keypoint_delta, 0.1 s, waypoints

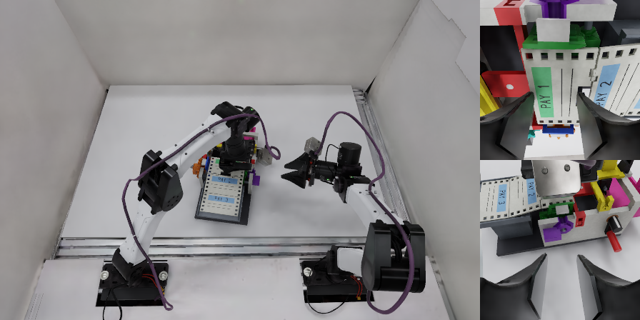R 144 785 447, -94 18 30, 30 1 95, 32. L -35 827 496, 12 99 -2, -14 0 -99, 50. Camera 946, 0 85 53, 100 0 0

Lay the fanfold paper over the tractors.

R500501501499499494501498502 L500505503501499507498499494
